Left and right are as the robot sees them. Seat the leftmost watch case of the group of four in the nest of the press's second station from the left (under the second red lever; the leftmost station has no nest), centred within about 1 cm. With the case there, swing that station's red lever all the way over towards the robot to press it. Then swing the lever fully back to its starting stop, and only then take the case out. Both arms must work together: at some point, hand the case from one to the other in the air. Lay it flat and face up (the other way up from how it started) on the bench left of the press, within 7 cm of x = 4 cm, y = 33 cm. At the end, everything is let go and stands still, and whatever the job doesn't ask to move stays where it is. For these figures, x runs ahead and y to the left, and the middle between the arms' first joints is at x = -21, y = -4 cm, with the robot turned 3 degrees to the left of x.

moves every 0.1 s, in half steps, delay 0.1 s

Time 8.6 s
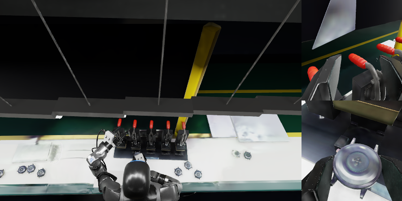C556 R474796337464546581591498542050e532772285 L459720352562501579579498438046e421754303

hold
hold
hold
R497504528498506500505 L521512531484484500500
R492506553496510498500 L541524563470466501500
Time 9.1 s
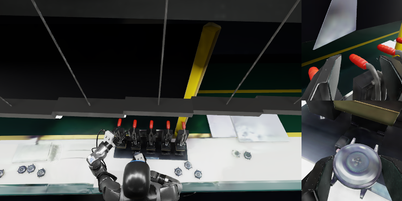C556 R474796338463545581591498542050e531772286 L459720353560501580580498440046e423753304

R495516566494514497500 L563540586455456503500
R501526561493514495500 L564552596449448506500e568454558
R505524541494510497500 L553560581444454494495e567468544
R507520527496506500500 L539568563442462481495
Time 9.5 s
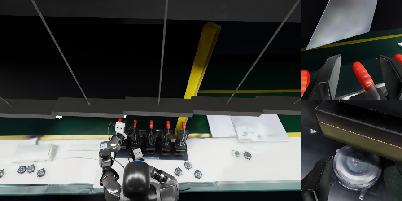C556 R471797347468546583593497537050e526771291 L469724368538520590592487464045e432747313

R508514515 L522568539444474465500
R505506513 L513558524449482456500
R505506509 L507546513459486455500
R505504507 L505536509465488458500
